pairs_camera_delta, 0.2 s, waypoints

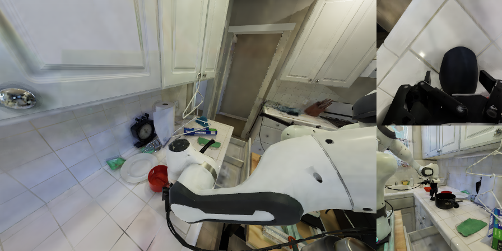R -46 353 508, -4 86 51, -97 9 -23, 88. Camera 584, 7 -86 -51

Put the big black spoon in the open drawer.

position x=-12 y=+8 z=+9 rotation rx=+0.2 ry=-1.1 rz=+1.1
